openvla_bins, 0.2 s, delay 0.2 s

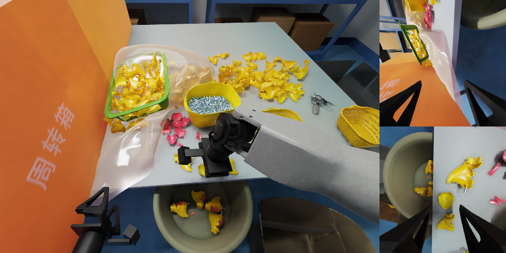R 56 126 483, -19 59 79, -14 -81 57, 61. L -228 211 430, -2 -54 84, 0 84 54, 89. Camera 520, 1 -57 -82

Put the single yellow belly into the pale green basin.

127 133 137 128 128 128 171 128 128 128 128 128 128 252
